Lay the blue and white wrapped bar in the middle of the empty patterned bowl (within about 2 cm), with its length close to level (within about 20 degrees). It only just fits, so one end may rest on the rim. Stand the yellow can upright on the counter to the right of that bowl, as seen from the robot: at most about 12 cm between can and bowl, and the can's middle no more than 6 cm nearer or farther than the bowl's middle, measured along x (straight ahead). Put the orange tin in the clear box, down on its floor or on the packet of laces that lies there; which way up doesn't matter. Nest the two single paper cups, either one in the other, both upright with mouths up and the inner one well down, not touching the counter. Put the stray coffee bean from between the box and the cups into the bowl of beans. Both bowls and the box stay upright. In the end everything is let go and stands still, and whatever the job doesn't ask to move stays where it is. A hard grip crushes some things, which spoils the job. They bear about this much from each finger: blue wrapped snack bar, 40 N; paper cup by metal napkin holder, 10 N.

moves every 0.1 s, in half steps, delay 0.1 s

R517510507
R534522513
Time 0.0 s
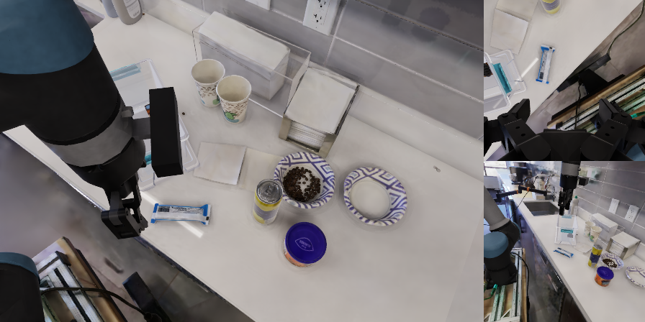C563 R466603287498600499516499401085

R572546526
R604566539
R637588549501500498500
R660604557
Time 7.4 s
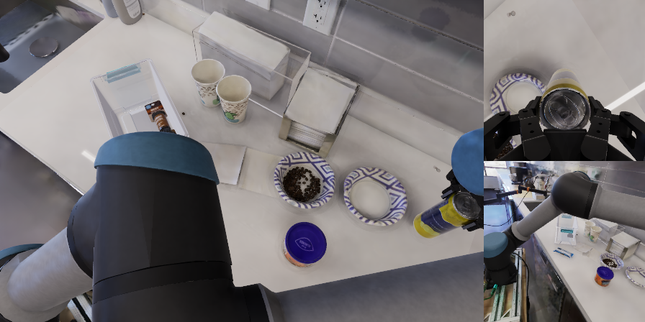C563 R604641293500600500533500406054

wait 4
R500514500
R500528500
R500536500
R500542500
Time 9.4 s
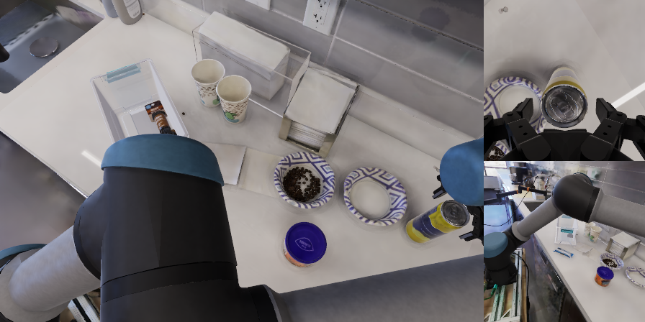C563 R604648293500600500533500406078

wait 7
R500476500
R500454500
R462442503501502498500
R427432507501506498500
R373450510501510498500
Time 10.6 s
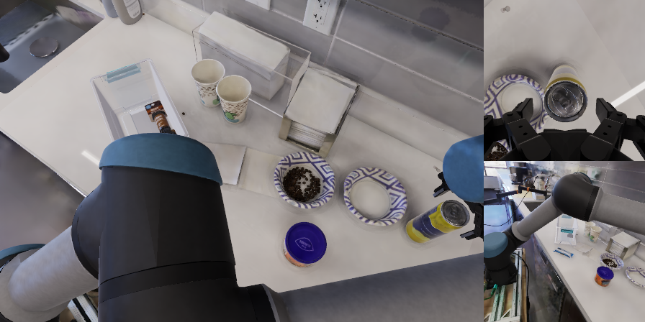C563 R603645293499600500533500406078

R330472515501514498500
R299492517501516498494
R281506516501518498494
R270512517501518498492
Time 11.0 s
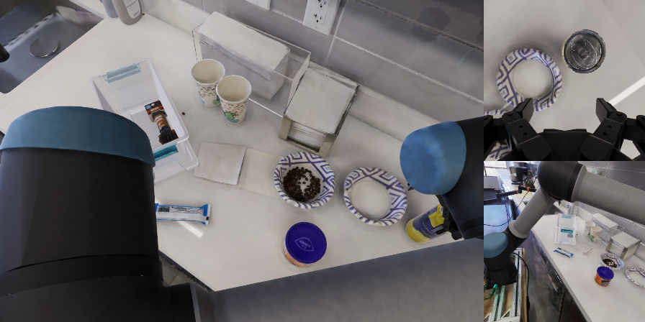C563 R585641295499600500528500404078

R265516517501518498490
R265518517501518498495
R265520517501518498500
R265520517500518500495
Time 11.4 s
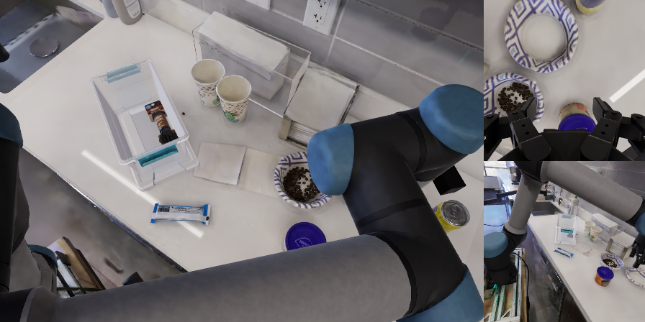C563 R557644297499600500521500402069

R265520517500518500500
R265520517500518500495
R265520517501518498495
R267522518501518498495
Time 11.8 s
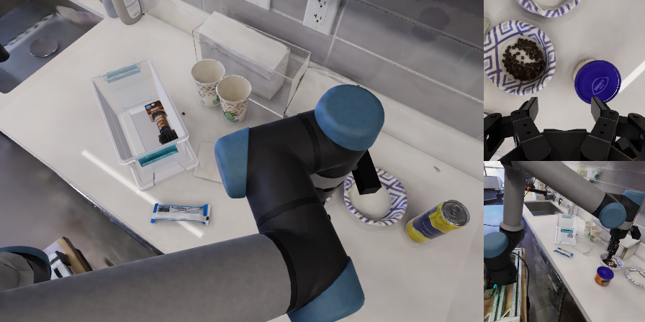C563 R529646299499600500513500401066

R267522518501518498495
R268522516501518498495
R268522516501518498500
R275522515501518498495
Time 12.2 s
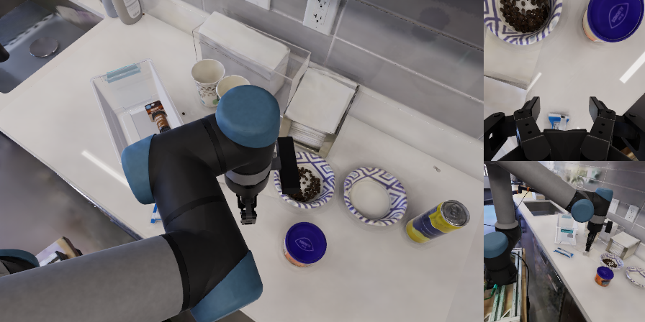C563 R501649302499600500506500400061

R284520515500518500500
R320518512500514500500
R355514510500512500500
R402508505501508498500
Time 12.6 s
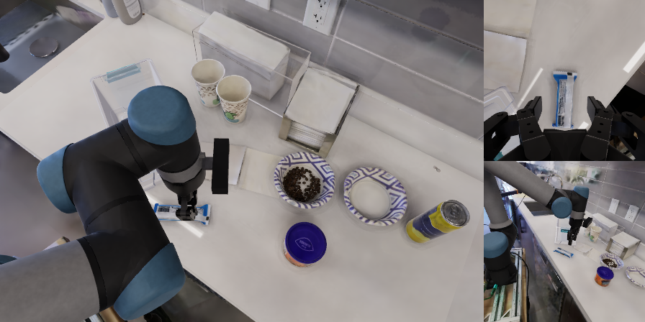C563 R475652304499600500499500400057

R442504503
R470500502
R486498502
R495498502
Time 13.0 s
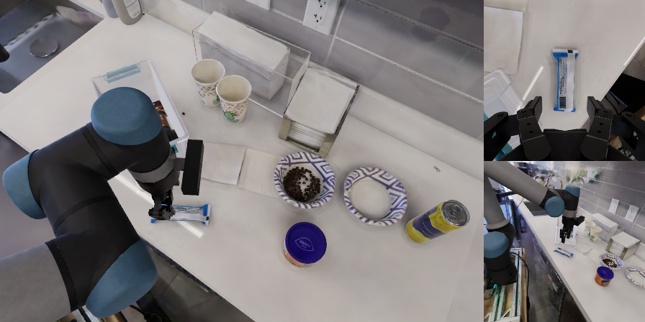C563 R466653304500600500496500400056

hold
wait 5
R501520498
R501542498
R502584496
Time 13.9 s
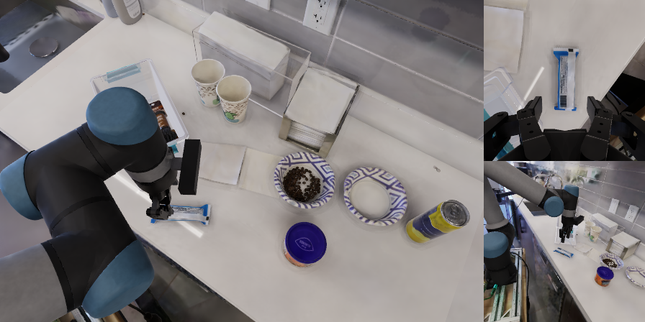C563 R465653304500600500496500400056

R503618495499502502500
R503628495
R502628496
R502608496
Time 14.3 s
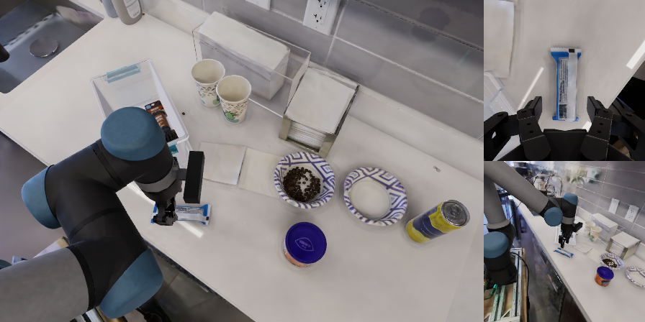C563 R465665304500600500496500400056

R499588497
R499560497500500500460
R499538497500500500460
R499522497500500500460
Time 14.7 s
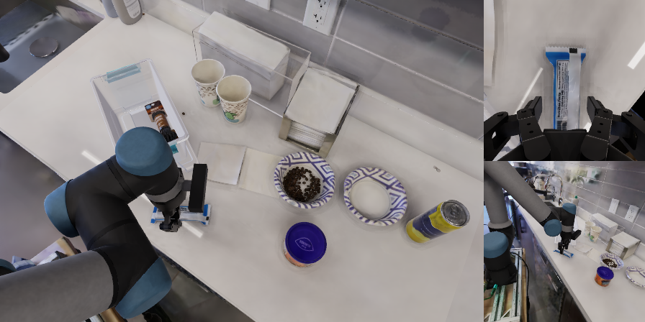C563 R466676304500600500495500400056

R501512498
R501506498499502502460
R499498497499502502466
R497494496499502502466
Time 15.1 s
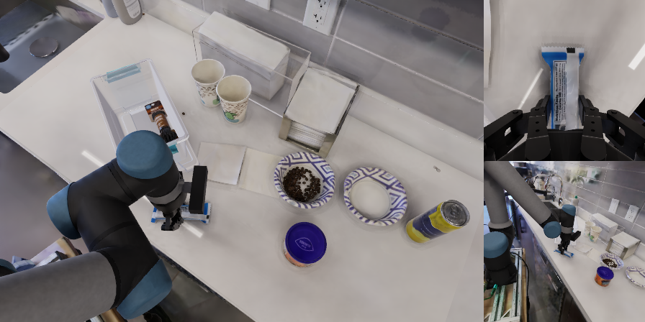C563 R466677304501600501496501400034

R497494496499502502466
R499494497
R500494500
R502496501
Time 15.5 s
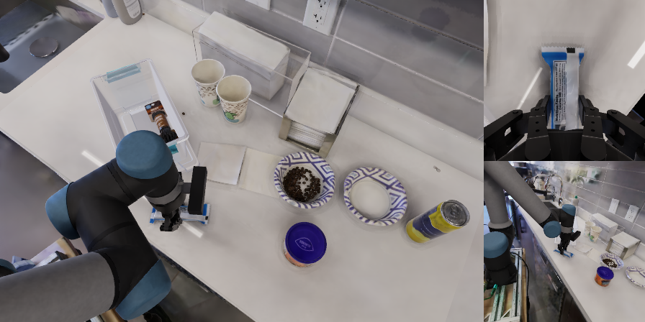C563 R465677303500600500495500400034

R502496501
R504474502
R502450501
R534418504
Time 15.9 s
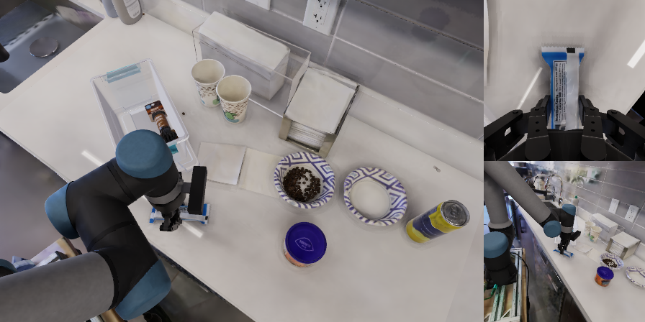C563 R465676303500600500495500400034

R564394507
R621400511
R664412514
R699436516
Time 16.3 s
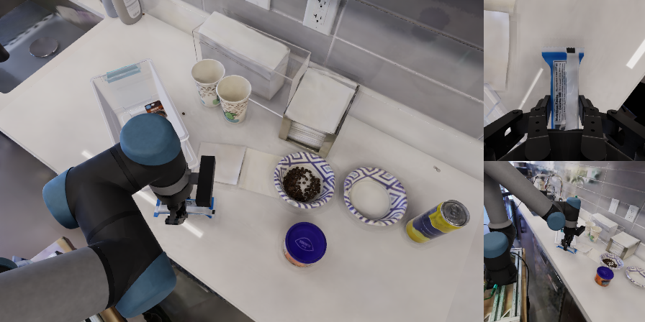C563 R472665304500600500495500400034

R722458517
R732476518
R739488517
R741496518
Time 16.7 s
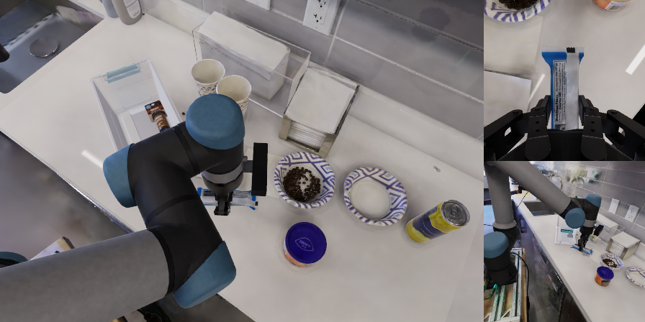C563 R497658307500600500494500400034

R741500518
R742502516
R742502516
R744504517
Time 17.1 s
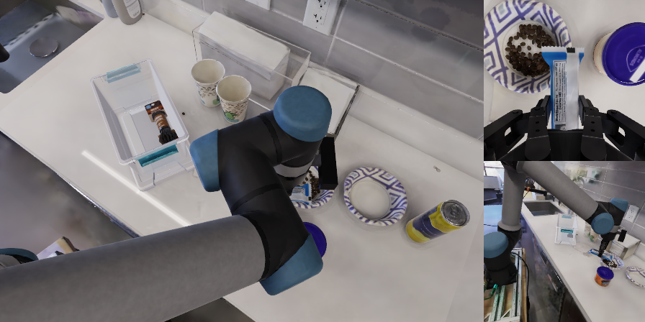C563 R526657309500600500494500400034

R743504519
R734504519
R726504517
R688506515
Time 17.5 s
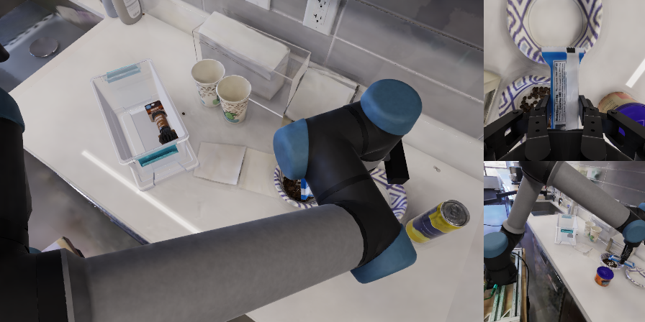C563 R555657311500600500494500400034

R655506511
R603508506
R563508504
R533508502
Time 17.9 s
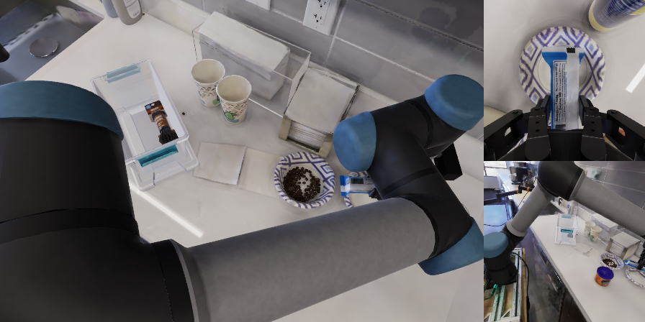C563 R575657313500600500494500400034

R515508501
R506508501
R502508501
R502506501
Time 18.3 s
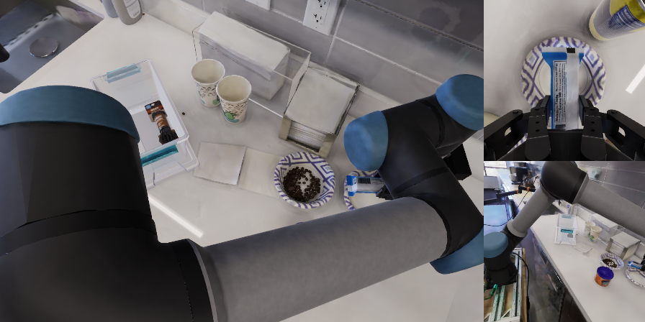C563 R578657313500600500494500400034

R500506500
hold
hold
hold
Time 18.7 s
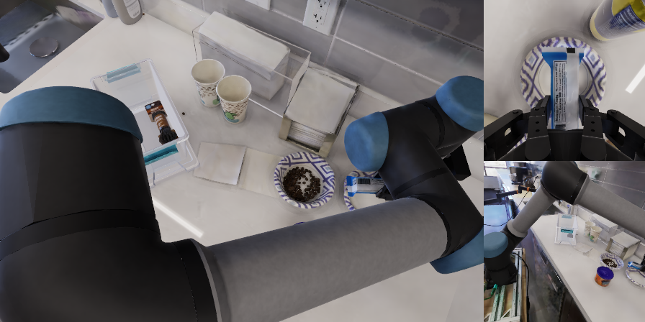C563 R578658313500600500495500400034

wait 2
R502516501
R506532501
R508548502
R510562503
R508558502
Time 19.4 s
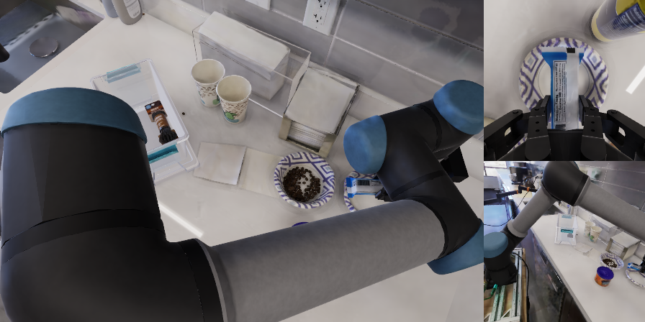C563 R579661313500600500495500400034

R505554503
R502546501
R502540501
R500530500
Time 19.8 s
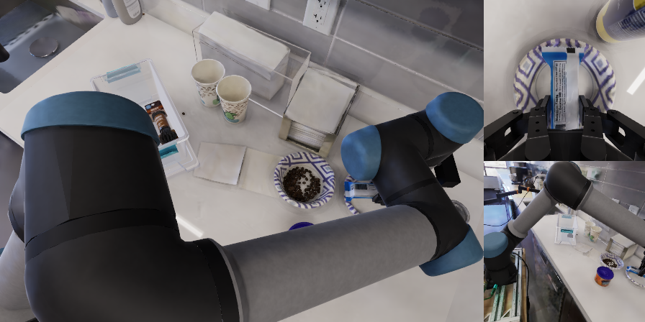C563 R580667313500600500495500400034

R500520500
R500512500
R498508499
R498504499
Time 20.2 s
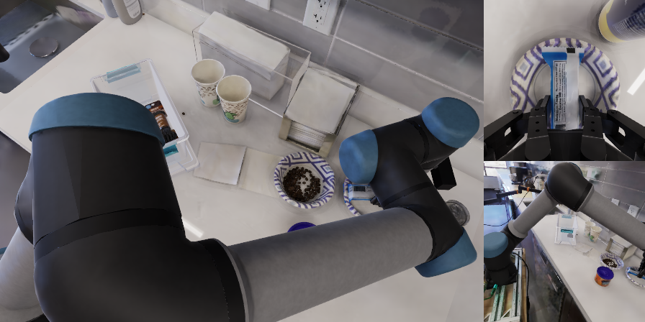C563 R580670313500600500495500400034

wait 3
R500502500
R500504500
hold
hold
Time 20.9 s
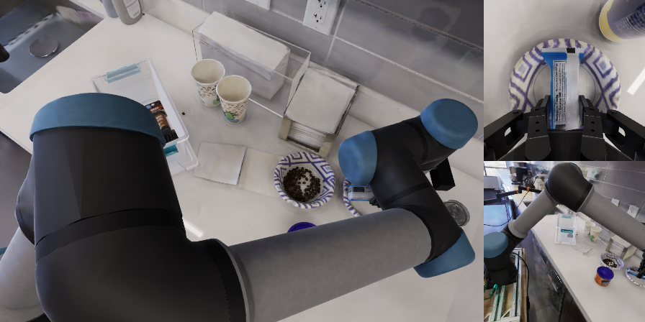C563 R580670313500600500495500400034

hold
hold
R500500500500500500520
R500500500500500500520
R500500500500500500520
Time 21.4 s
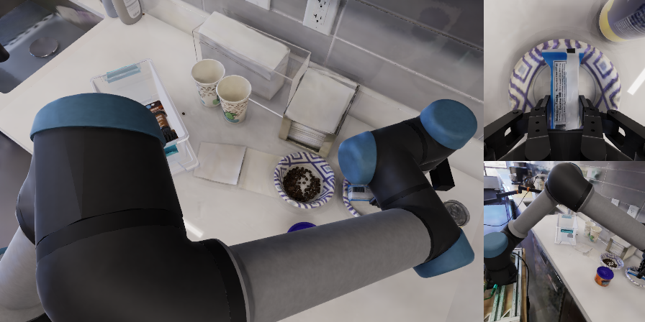C563 R580671313500600500495500400034

R500500500500500500520
R500500500500500500517
hold
hold
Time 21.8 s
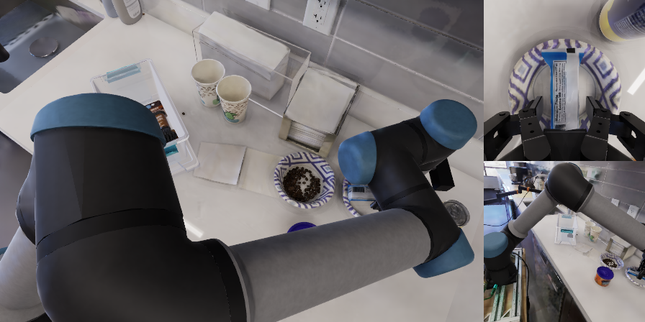C563 R580671313500600500495500400053

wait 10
R500480500
R500460500
R492436494500500513508
R486416488501500528508
R452414454503500547518
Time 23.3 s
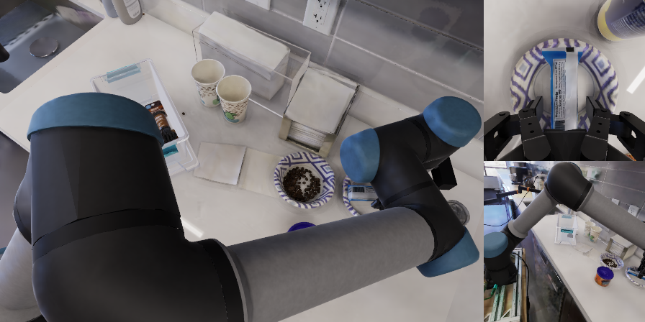C563 R579668313498600500495500400053

R418418423504500561518
R386436390504500565518
R365448370503500563517
R359460365503500554513
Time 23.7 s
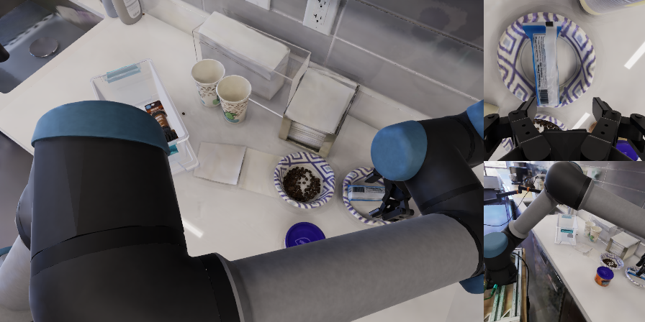C563 R571659305475597501495499400070

R360472366503500547511
R381480388503500538508
R402486408503500529507
R435490439503500520500
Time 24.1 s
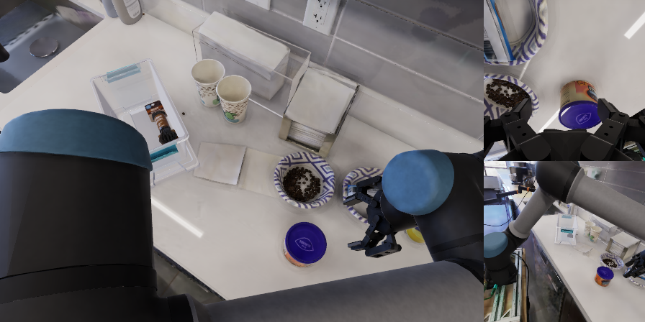C563 R555656289456590502495499400082

R459492463501500512500
R479494480502500505500
R489494490
R494494495
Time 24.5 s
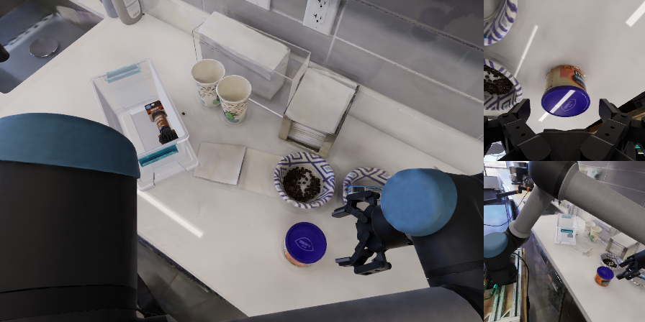C563 R549656284450587502495500400085

R496494498
R498494499
hold
hold
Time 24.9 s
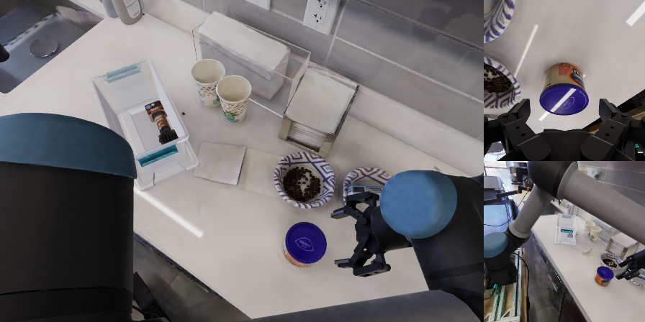C563 R548655283450587503495500400085

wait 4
R490518502
R479536505
R469552504
R461564505
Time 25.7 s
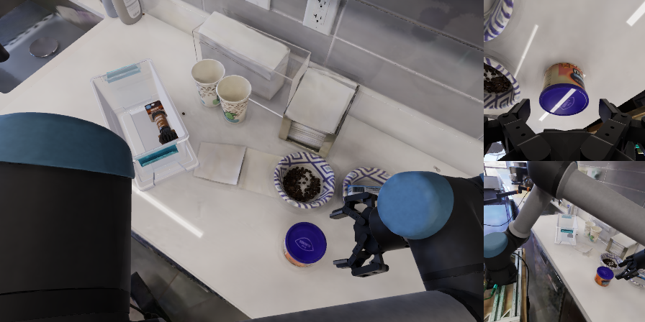C563 R547656283450587503495500400085

R457570505
R456572506
R459568505
R461564505
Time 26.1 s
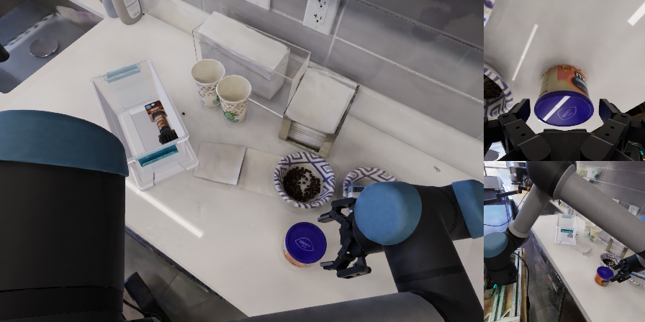C563 R543664283450587503495500400085

R466556505
R469548504
R478534504
R485522503
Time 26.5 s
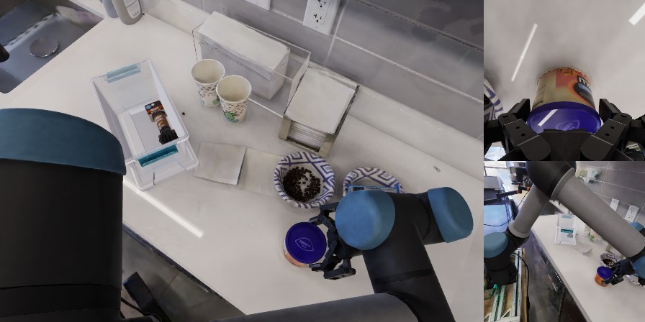C563 R539671283450587503495500400085

R491512504500500500460
R494506503500500500460
R496504503500500500460
R496502503
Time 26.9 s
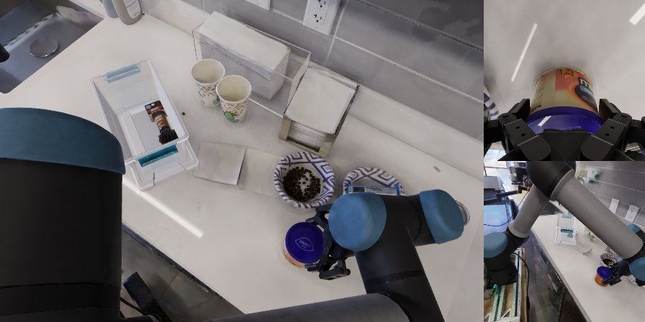C563 R537673284450587503495500400082

R497500501499498502460
R499500502499498502460
R499500502499498502460
R500502500
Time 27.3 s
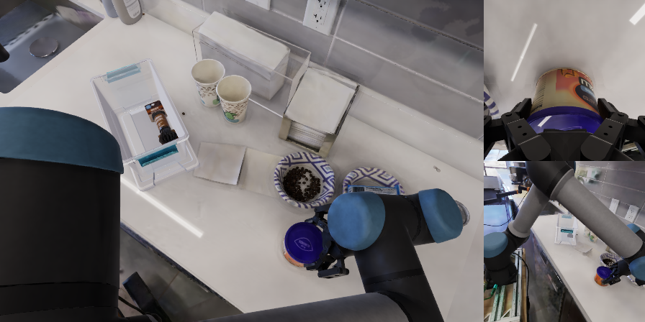C563 R537673284450587503495500400080

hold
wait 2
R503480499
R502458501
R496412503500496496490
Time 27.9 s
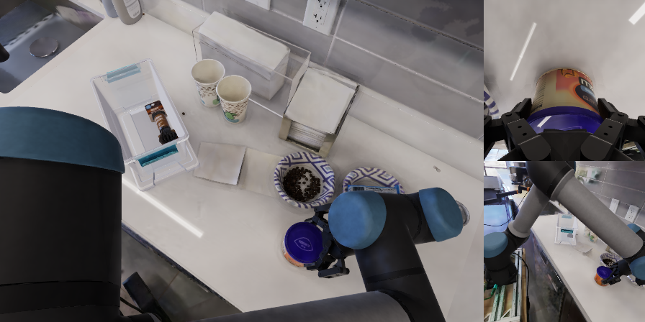C563 R537673284450586502495500400080

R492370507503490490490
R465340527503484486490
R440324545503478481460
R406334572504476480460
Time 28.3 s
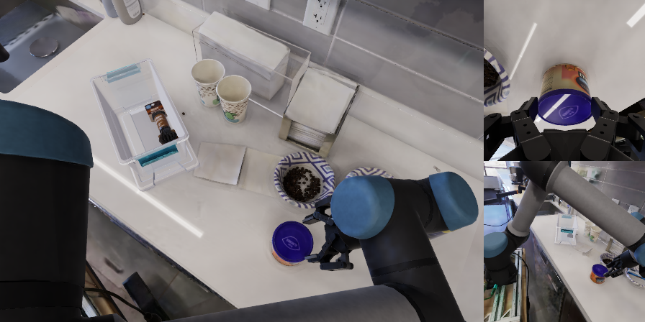C563 R536660285452588501499501400063

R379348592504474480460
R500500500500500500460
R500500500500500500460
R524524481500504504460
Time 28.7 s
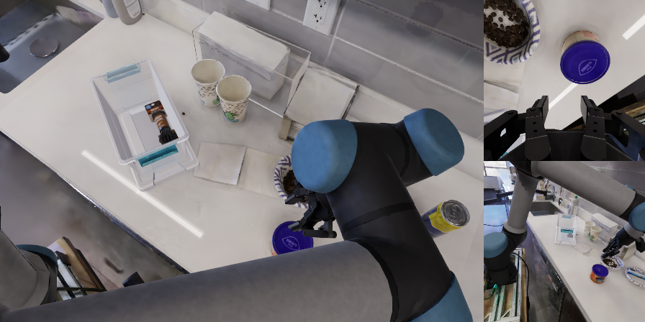C563 R527645292458591498507501400033

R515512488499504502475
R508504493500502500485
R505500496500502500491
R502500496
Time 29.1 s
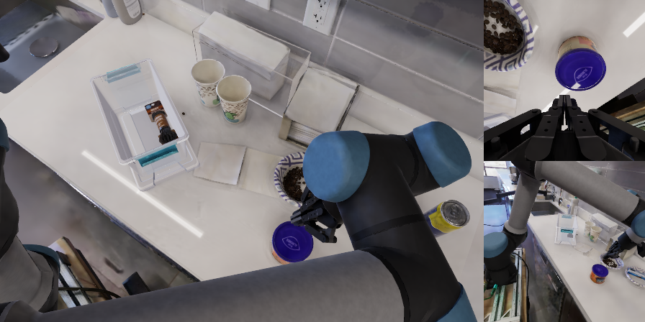C563 R529647291456590499506501400002

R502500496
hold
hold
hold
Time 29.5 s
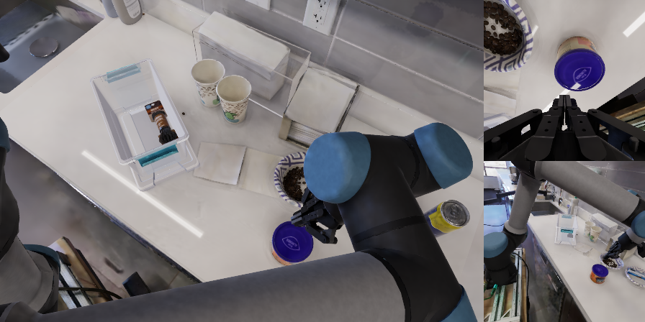C563 R529647290456590499505501400001

hold
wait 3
R512510495499500502532
R524518488500498504532
R549534476498498508540
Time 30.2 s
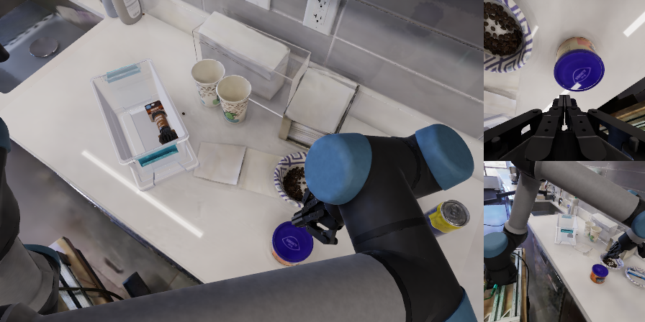C563 R530647290456590499505501400001

R570548466496498512540
R573550464496500512540
R570548466496500512540
R551534475498500508540
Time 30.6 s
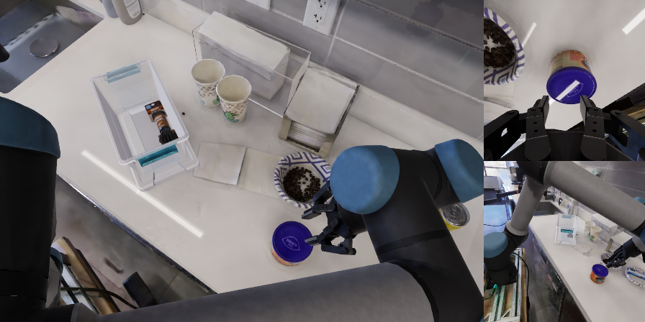C563 R536652287453588498505501400041

R533522484499500506540
R519512490500500504534
R510506494499500502520
R504504497499498502508
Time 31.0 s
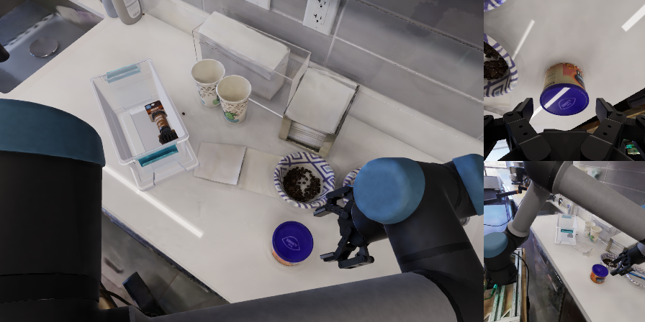C563 R541655285450587498505500400079

R503502499
hold
hold
hold
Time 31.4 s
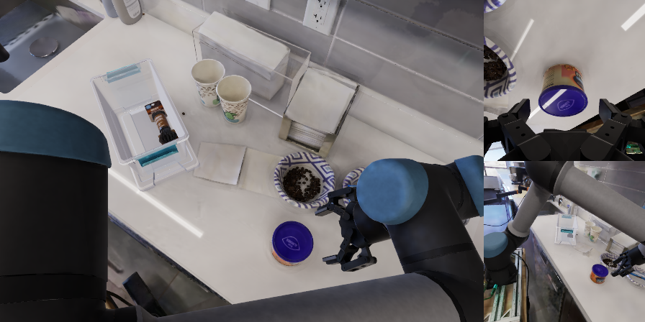C563 R542656284450586497506500400085

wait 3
R487516502
R474532502
R464550504
R456560502
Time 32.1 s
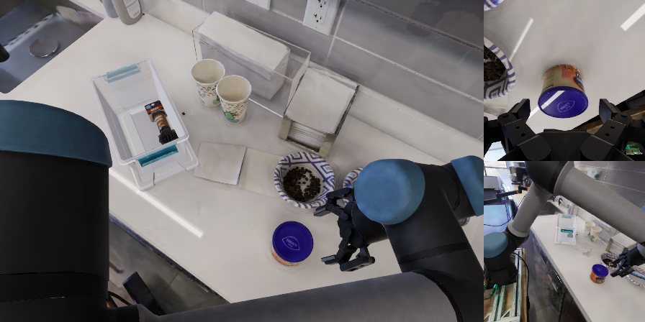C563 R541658284450586497506500400085

R454566501
R453568500
R457566500
R460560499
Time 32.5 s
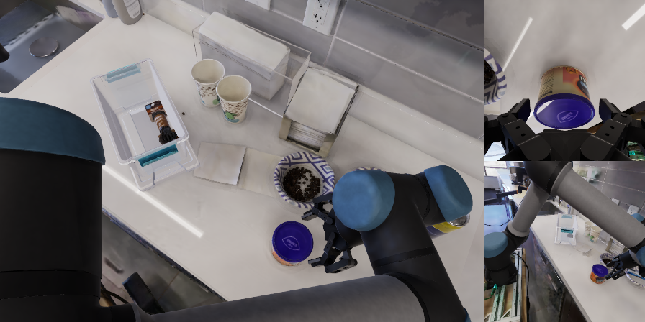C563 R536666285450586497506500400085

R464552499
R469546499
R478532500
R485520499
